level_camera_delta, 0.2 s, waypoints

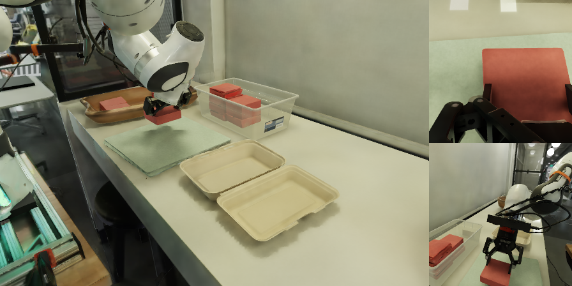R -179 329 879, -36 77 53, 82 -1 57, 78. Camera 409, -2 45 89, 100 5 0

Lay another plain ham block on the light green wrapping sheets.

R500508475500497501460
